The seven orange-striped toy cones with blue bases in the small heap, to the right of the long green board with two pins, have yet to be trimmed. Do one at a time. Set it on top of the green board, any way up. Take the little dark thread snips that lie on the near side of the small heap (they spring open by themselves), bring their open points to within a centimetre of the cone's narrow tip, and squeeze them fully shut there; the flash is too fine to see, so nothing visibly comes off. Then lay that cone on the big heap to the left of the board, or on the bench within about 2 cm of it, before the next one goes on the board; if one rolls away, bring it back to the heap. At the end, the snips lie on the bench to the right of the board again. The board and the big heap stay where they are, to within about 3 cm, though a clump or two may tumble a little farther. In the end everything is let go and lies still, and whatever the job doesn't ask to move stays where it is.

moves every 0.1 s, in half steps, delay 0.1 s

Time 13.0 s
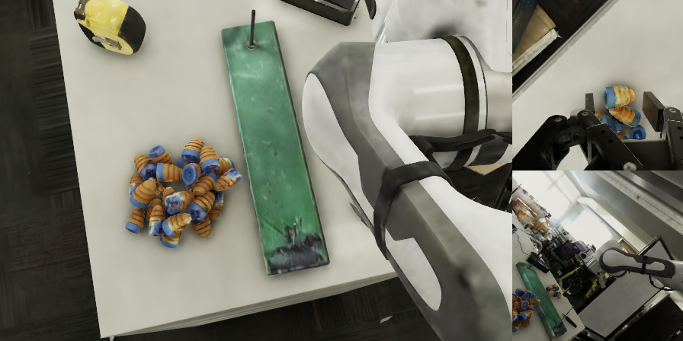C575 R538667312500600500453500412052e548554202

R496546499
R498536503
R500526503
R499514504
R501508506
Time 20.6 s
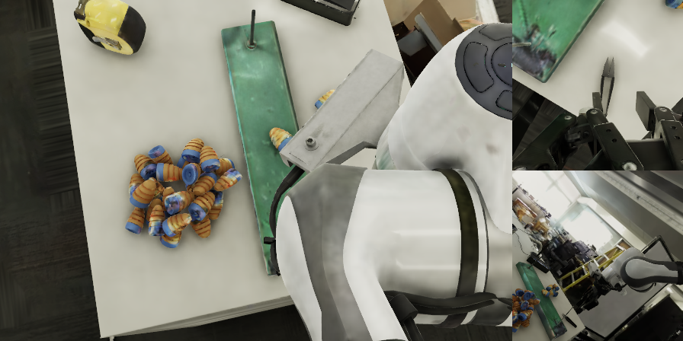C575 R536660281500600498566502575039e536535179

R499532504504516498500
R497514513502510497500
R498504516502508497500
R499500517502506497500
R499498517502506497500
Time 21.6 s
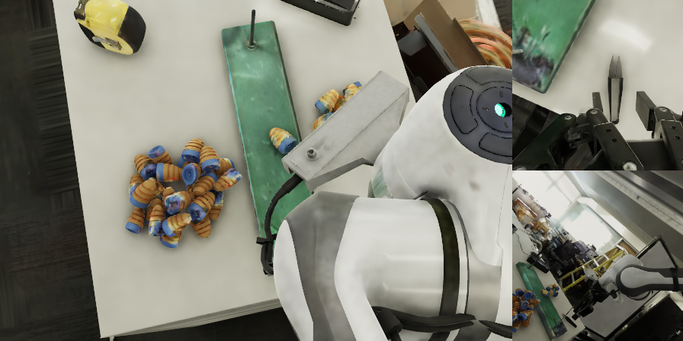C575 R536665279500600499573500569039e535536180

R503502505
hold
hold
hold
R498498496
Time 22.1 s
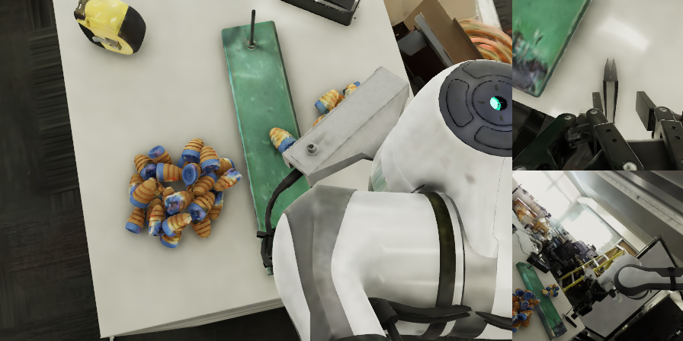C575 R537666281501600499573500568039e534537181

R498498496
R498498496
R498498496
R498498496
R498498496
R498498496
R500498497
R500498497
R500498497
R500498497
R495510496
R492522497500496500500
R492534497
R493544499
R497540500
R502534501
R503526502
R503522502
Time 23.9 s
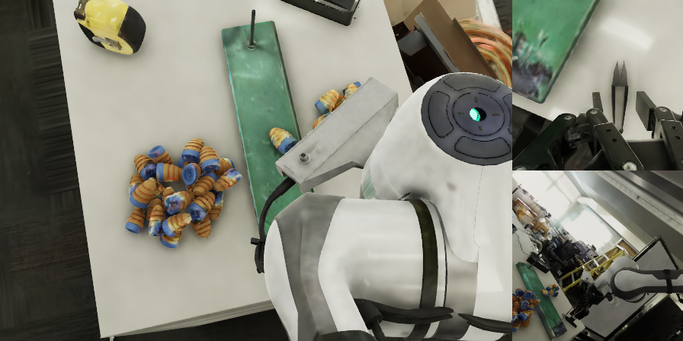C575 R536671279501600498573500569039e533538183

R502520504
R502520504
R502522504
R502522504
R502524504
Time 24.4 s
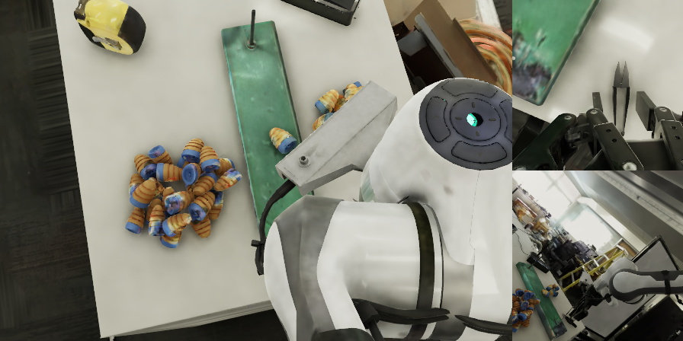C575 R536672279501600498573500569039e533538184

R502524504
R501520506
R503518505
R503514505
R503512505
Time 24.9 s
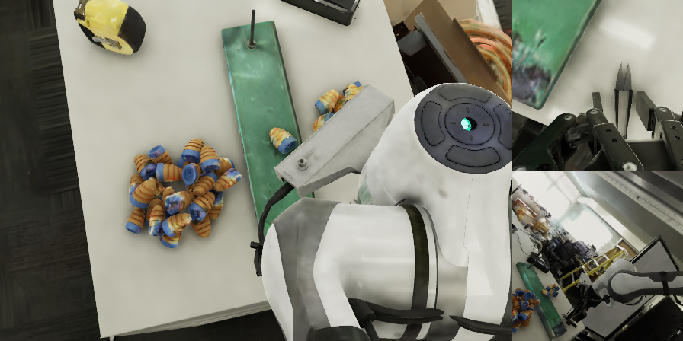C575 R535673279501600498573500569039e533539184

R503512505
R503512505
R502512504
R503510502
R502506501
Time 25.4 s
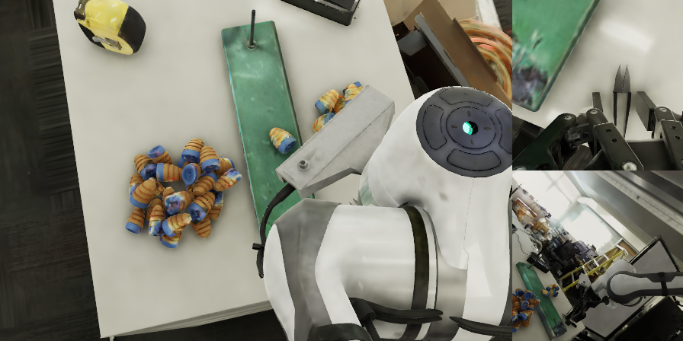C575 R536674280501600499572500570039e533539185

R500504500
R500504500
R500504500
R500498500
R500490500
R500492500
R500492500
R500492500500500500466
R500494500500500500466
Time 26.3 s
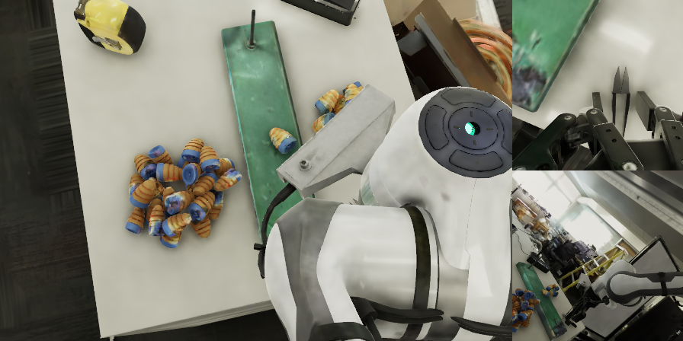C575 R536674280501600500572500570038e533539185

R501494498500500500469
R501496498500500500478
R500496497500500500488
R500496497500500500492
R500496497500500500492
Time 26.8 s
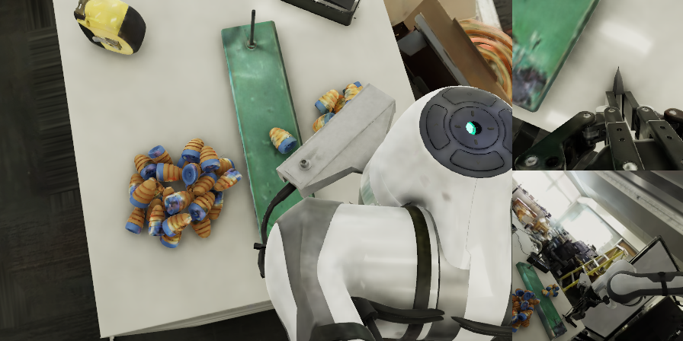C575 R536674280501600500572500570013e533539185

R500496497500500500492
R500496497
R500496497
R500496497
R500496497
R500496497
R500496497
R501496498
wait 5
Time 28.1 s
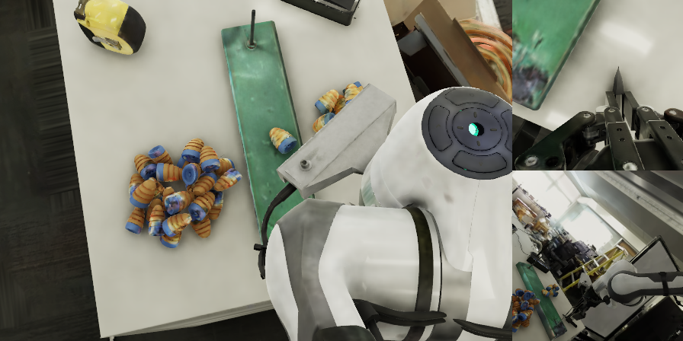C575 R536673280500600500572500570013e533538184

R500486500
R500472500
R492438514498478499490
R483412525497458500490
R466408547497420500490
R454418565497390500490
R445444579496370499490
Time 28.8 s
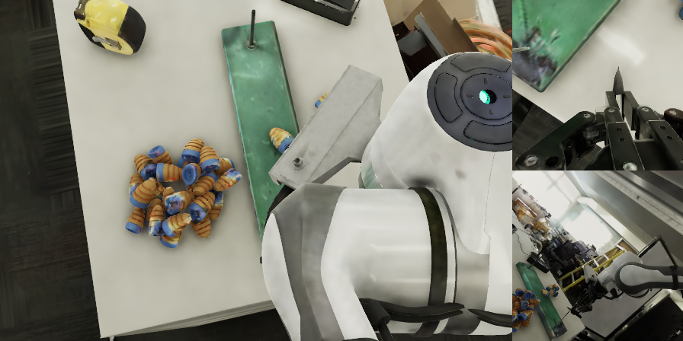C575 R533662284500600501552499585013e535537181

R445470589494360498490
R443492598495356496490
R444508606495356496490
R443522611495354496490
R442526612494354495490
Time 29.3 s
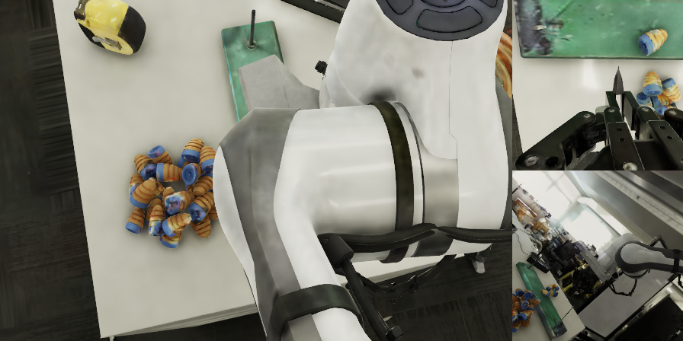C575 R523653297499600503466497594013e535540186

R441528614492354497490
R439530613492354497490
R438542614494376498490
R440554615494400498490
R455566589496436499490
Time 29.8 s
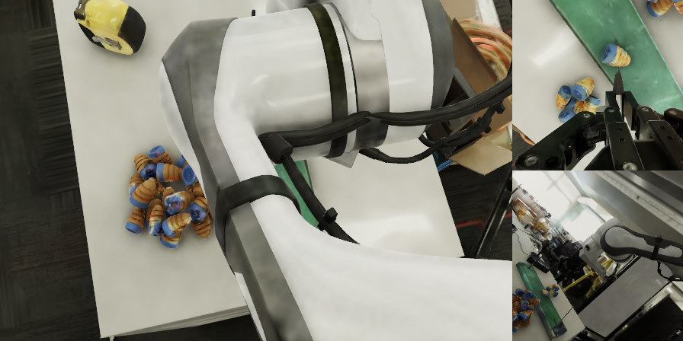C575 R511653315500600502404500528013e534553200

R472572565494464501490
R487572536494484501490
R495566516494492501490
R496554505496496499490
R494546501
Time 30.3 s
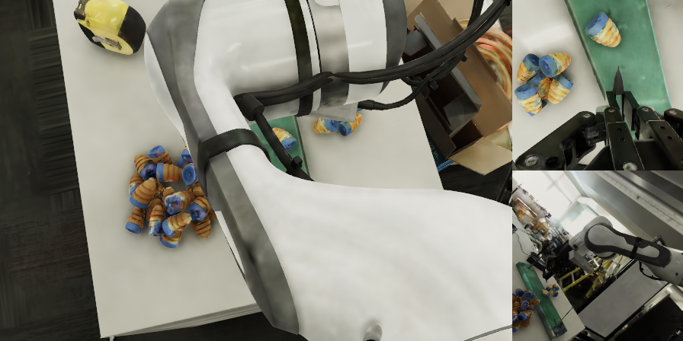C575 R508662322500600501401500514013e532564207

R494538501
R494536501
R494534501
R496532502
R496530502
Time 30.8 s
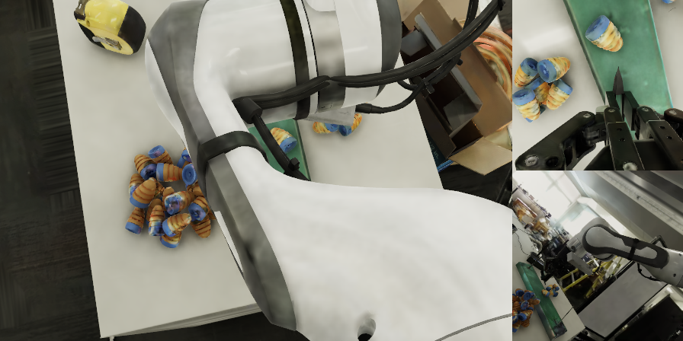C575 R507664321500600500401501514013e532565208

R496530502
R496530502
R496530502
R496528502
R498520503
R500510503
R500498503
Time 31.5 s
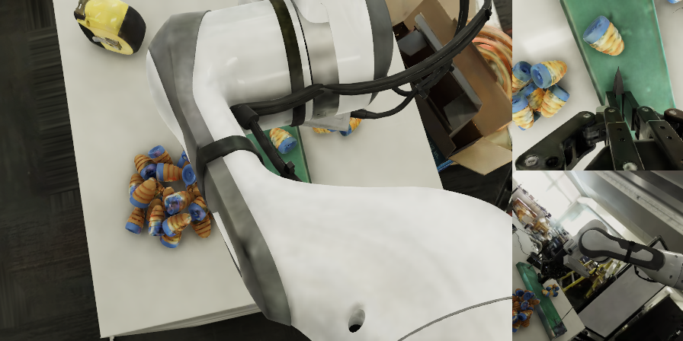C575 R507668321501600499401501513013e532566209

R500492503
R500492503
R500492503
R500494500
R500496500
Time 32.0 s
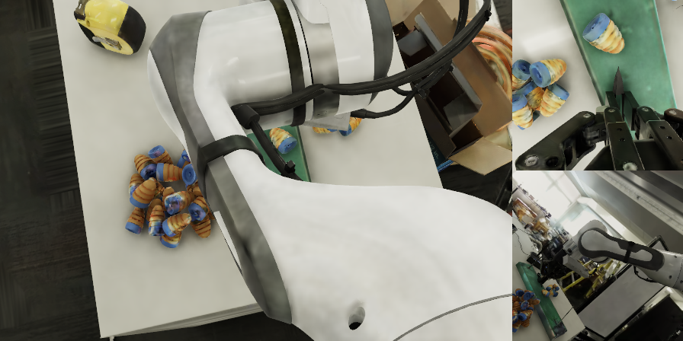C575 R507668322500600500401500513013e532567209

hold
hold
hold
R501500496
R501500496
R501500496
R501500496
R501500496
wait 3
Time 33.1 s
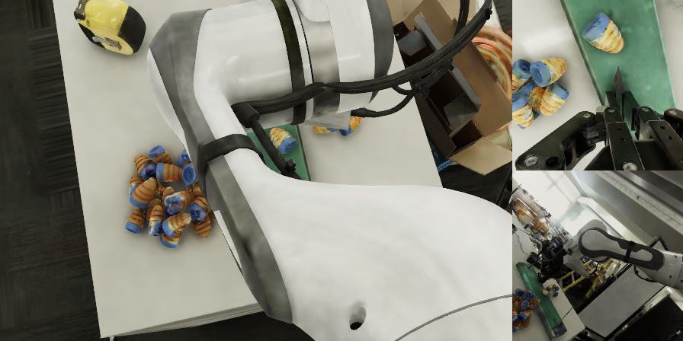C575 R507667322500600500401501513013e532567209

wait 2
R498500493
R494500488
R495502483
R495502481
R496504479
R498506480
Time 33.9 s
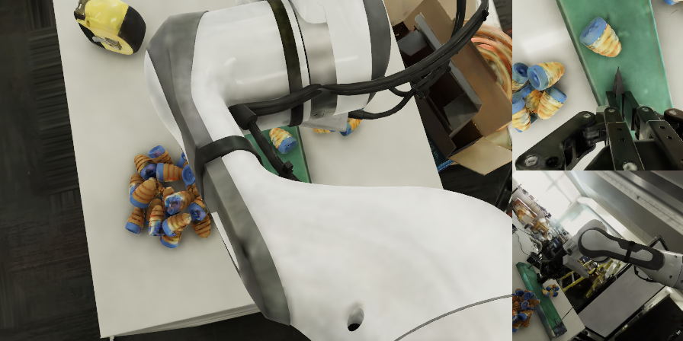C575 R506668320500600499401500513013e532567209

R500504484
R500502487
R499500492
R499500494
R499500494
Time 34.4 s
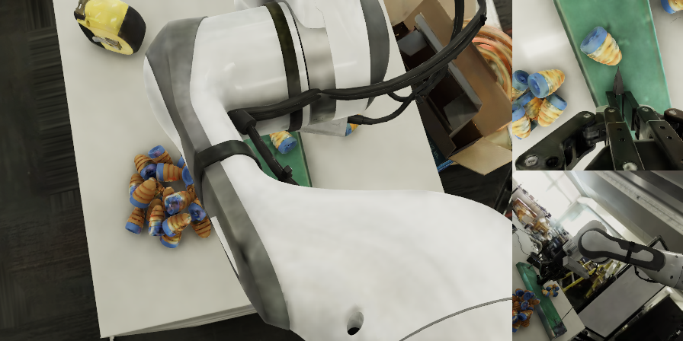C575 R506668319500600498401501512013e532566208

R499500494
hold
hold
hold
hold
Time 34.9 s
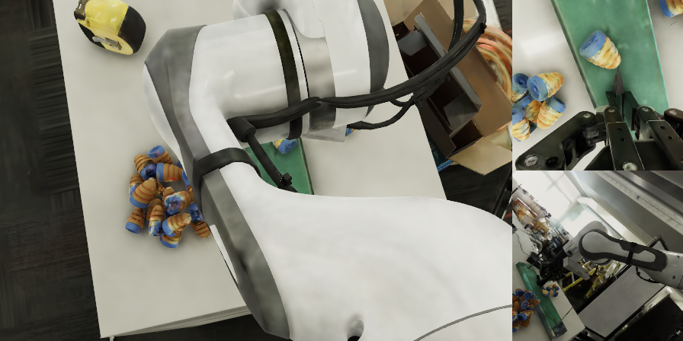C575 R505668318500600499401500512013e532564208

R503500502
R502500504
R502502504
R502502504
R502502504
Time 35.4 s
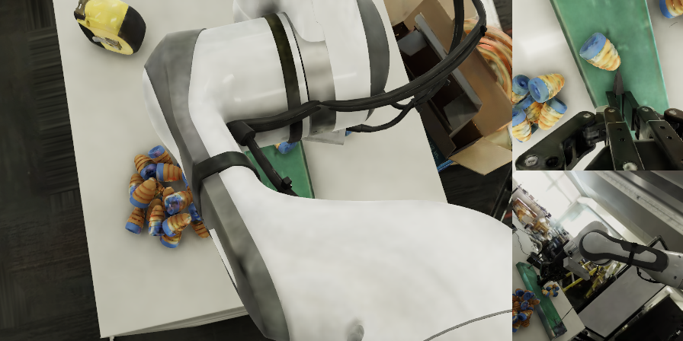C575 R506668318500600499401500513013e532564207

hold
hold
hold
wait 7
R498502503499500502514
R498504503499500502505
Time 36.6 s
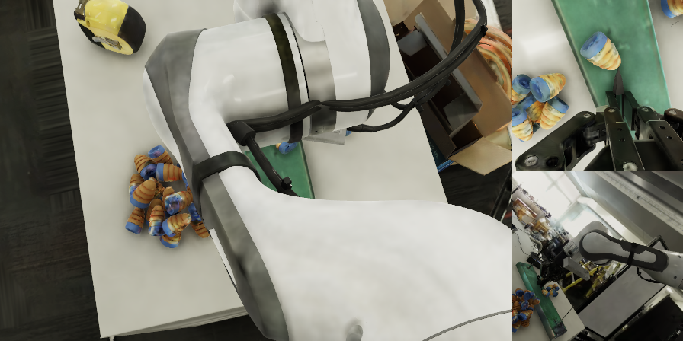C575 R506668318501600500401501513013e532564207

R498504503499500502505
R499504502
hold
hold
hold
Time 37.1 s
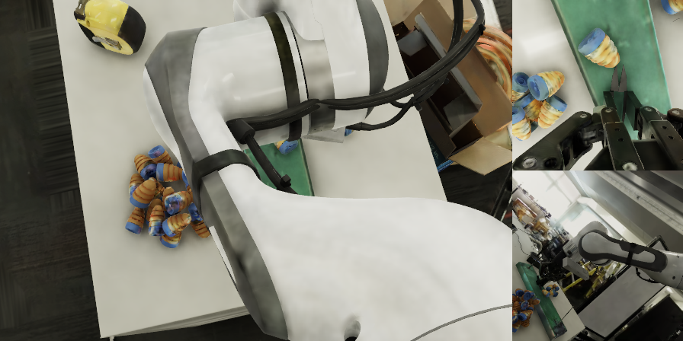C575 R506669319500600500401501513018e532564208

hold
hold
R501500496
hold
R501500496
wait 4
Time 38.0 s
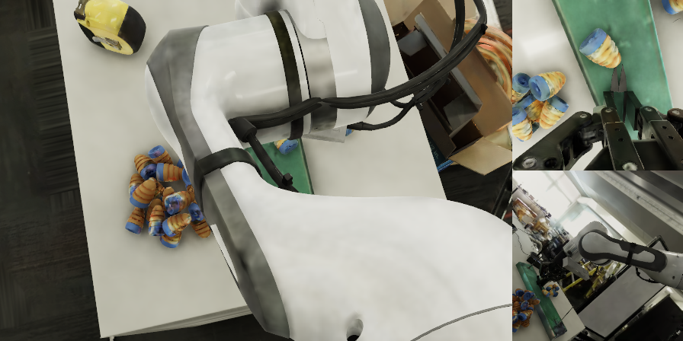C575 R506669319500600499401500514018e532565208

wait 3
R497500500500498500487
R497500500500500500487
R497502500500500500490
R497500500500500500492
R497500500500500500492
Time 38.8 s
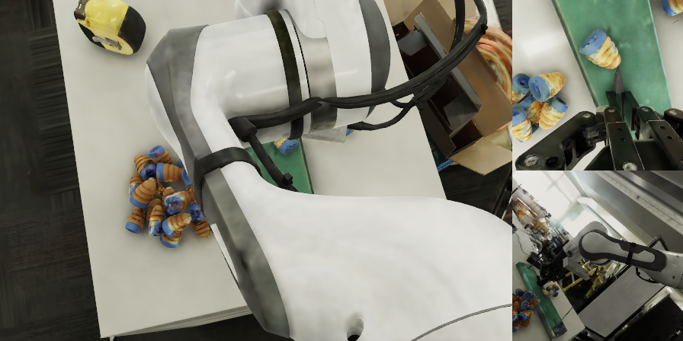C575 R506669318500600499401500513013e532564208

R498500499500500500492
R500502500
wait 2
R502484501
R502468501
R522434479500494500490
R542404457500486500490
R577406415500474500490
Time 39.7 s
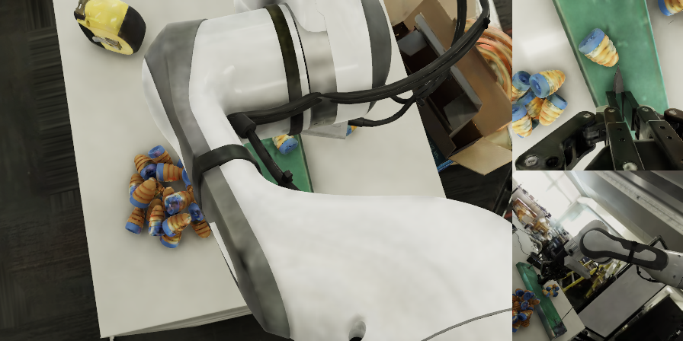C575 R507665319500600499401500511013e533561205

R608420376500464500490
R625462344500458500490
R631500331503456500490
R604548353506464499490
R577582377506470499490
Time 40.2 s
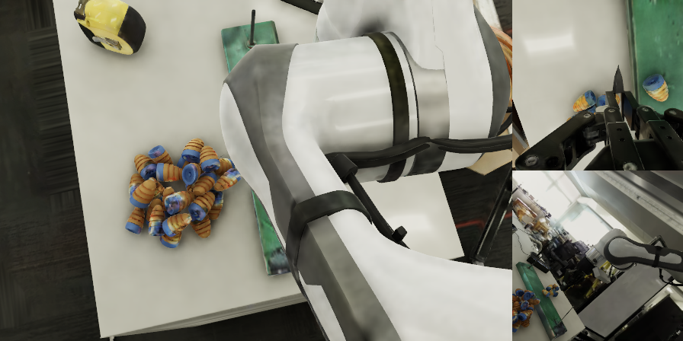C575 R525658303499600497401499490013e540548196

R540580417506480499490
R517566450507488498490
R506540477508494499490
R503522492508496499490
R506512499507498498490
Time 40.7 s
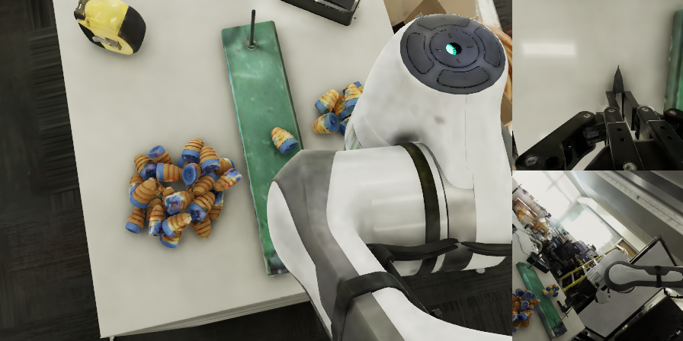C575 R531672290499600496402498481013e543543192

R506510502507498498490
R508506503507498498490
R506504505507498498490
R508504503507498498490
R508504503507498498490
R508504503507498498490
R508504503507498498490
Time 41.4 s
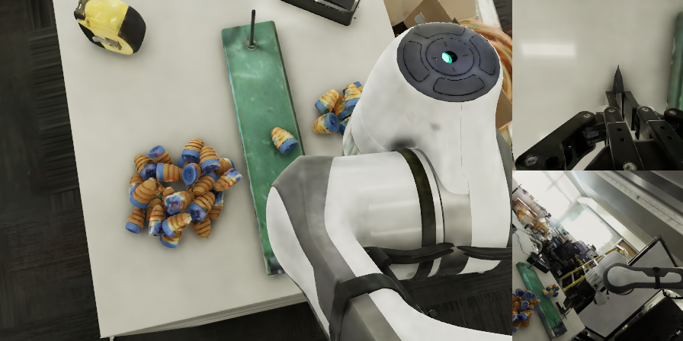C575 R531674290499600496402498480013e543544192

R507504501507498498490
R506502499
R507502495
R505502494
R505502494
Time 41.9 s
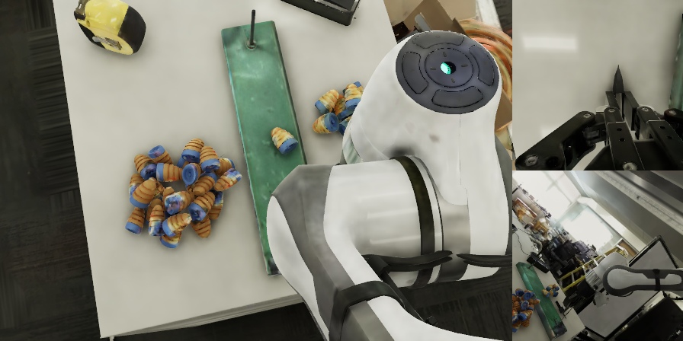C575 R531674291500600500402499479013e543544192

R502498497
R499494502
R499494502498502499527
R499492502498502499527
R499478502498502499525
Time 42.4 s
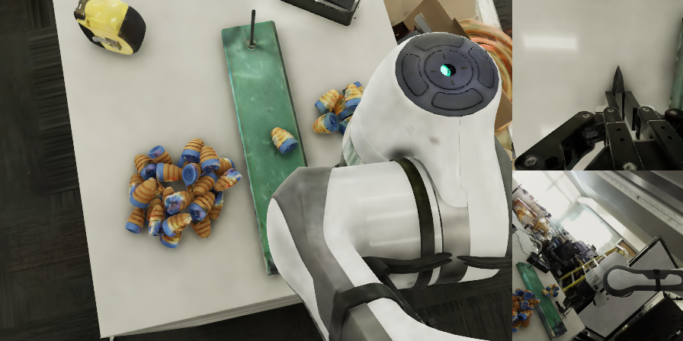C575 R531674291500600500402500479023e543543192

R499462502498502499516
R480426512498488499507
R463390521498472499500
R423386543497450500509
R390396561496432499509
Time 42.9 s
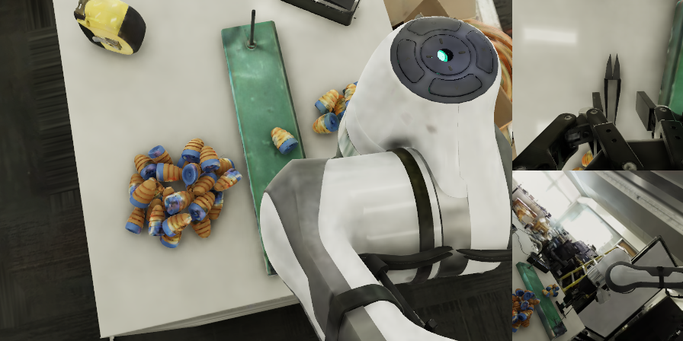C575 R529668293500600501404500471041e543543191

R383440568496434499506
R387480569494442498500
R422518553494464498500
R455540541494480498500
R483540528494492498500
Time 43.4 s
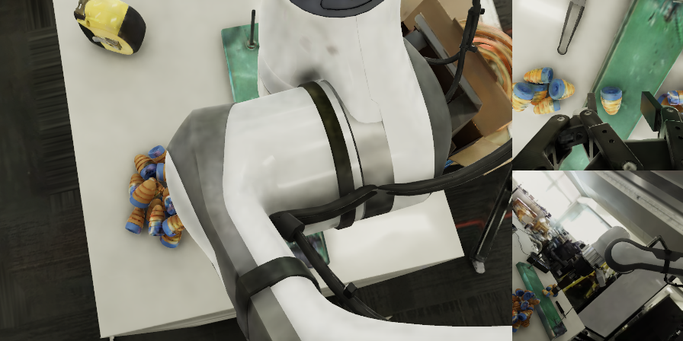C575 R509660302500600502420501439049e539546194

R495530519496496499500
R496520518
R498516516
R498514516
R498512516
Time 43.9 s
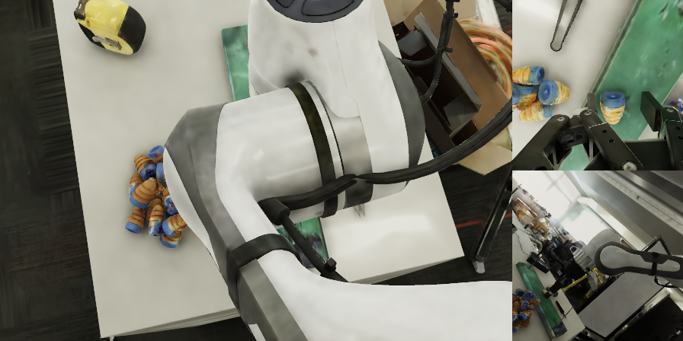C575 R509666303500600499421500438049e538550198

R498508516
R498502516
R498498516
R498494516
R498492516
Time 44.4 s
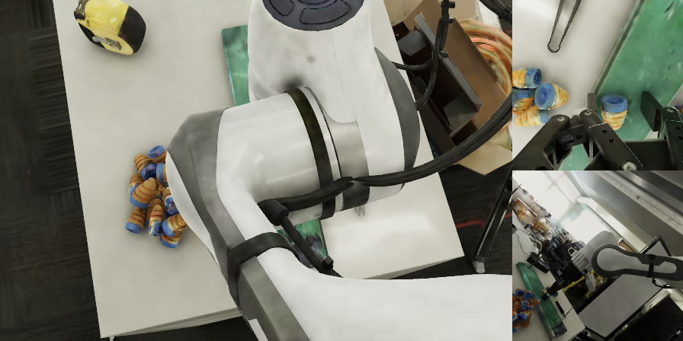C575 R509669303500600499422500438049e538551199

R499494514
R499496507
hold
hold
R501500496
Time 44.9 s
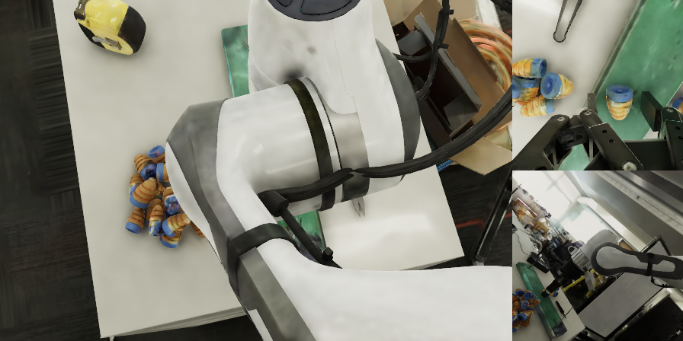C575 R508668306500600501422500438049e538552200

R499500494
R501498496
R501498496
hold
hold
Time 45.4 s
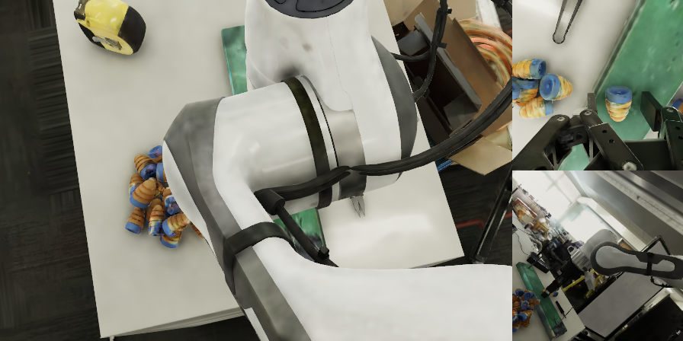C575 R509668305500600500422500438049e538552200

hold
hold
R498500499499500502460
R499500502499500502460
R499500502500500500460
R499500502500500500470
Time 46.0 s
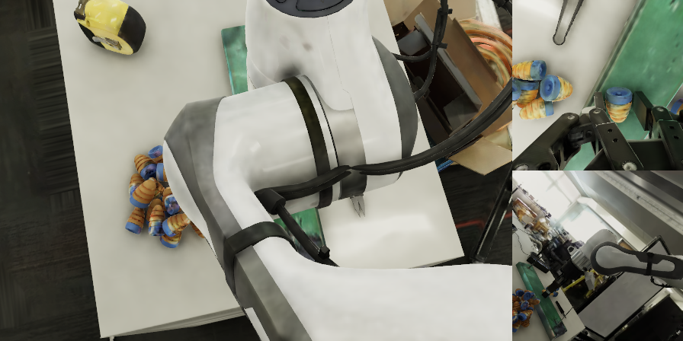C575 R509668305500600499422500438031e538552200

R496484502500500500479
R496470502500500500480
R482448506499466502480
R471430508499434502490
R456434511499396502490
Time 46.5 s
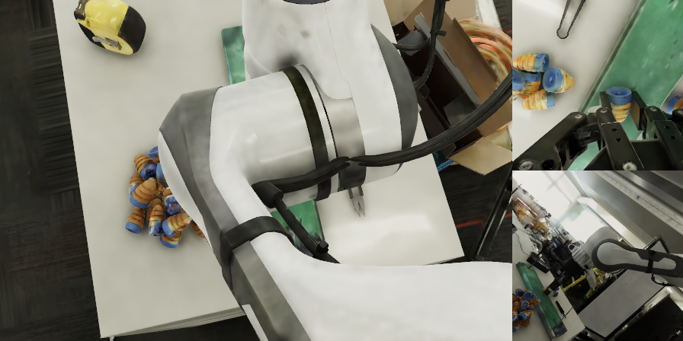C575 R507664306501600499430499429025e537552200

R449444513502374501490
R446466516502360501490
R445482521500354503490
R443498527499350502490
R441508530498350503490
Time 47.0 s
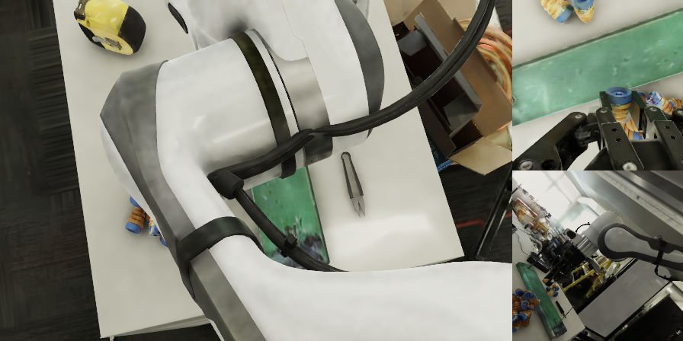C575 R498655307502600499500499400025e537553200

R440518534499350504490
R440524534499350504490
R446544533499366504490
R450560532499382504490
R463564527498422506490
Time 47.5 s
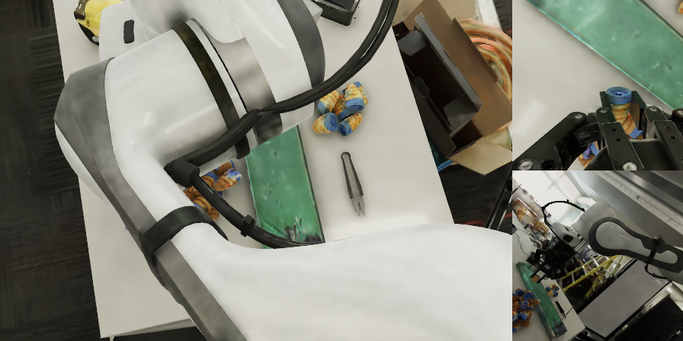C575 R487659310503600500580497440025e536560206

R477560523499456507490
R488552516501480506490
R491544511502492507490
R488532509505496507490
R485526509505498507490
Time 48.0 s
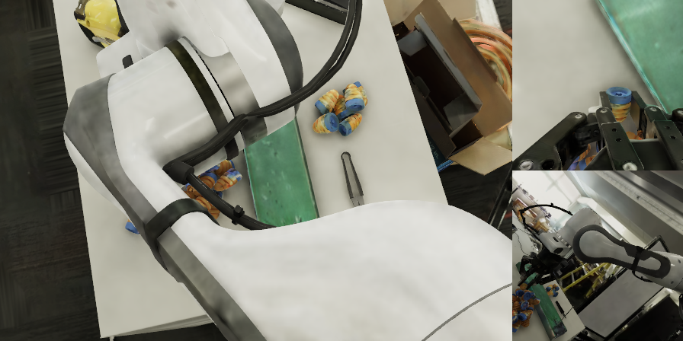C575 R485671310503600497593496463025e536568210

R485518509505500507490
R487514507505500507490
R487510510506500505490
R487510510506500505490
R488508509506500505490
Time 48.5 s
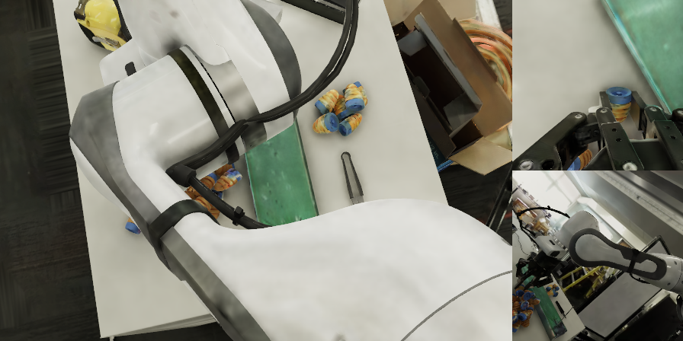C575 R485673310503600497593496463025e536569211

R488506509506500505490
R488506509505500507490
R488506509505500507490
R488506509505500507490
R489506507505500507490
R492506504
R495506503
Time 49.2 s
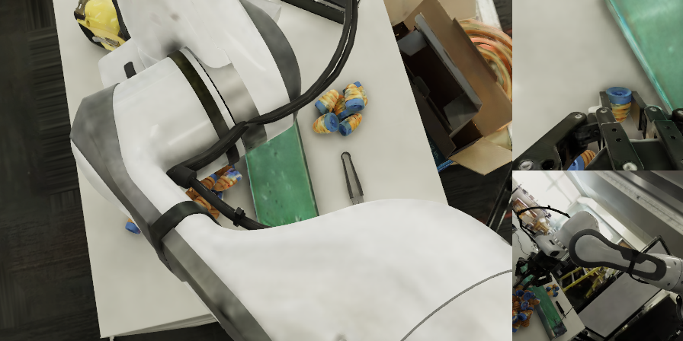C575 R484673311502600498593498463025e536569211

R495506503
R495506503
R493506502
R493506502
R497500500
R500492500
R500492500502500501514
R502492497500500500513
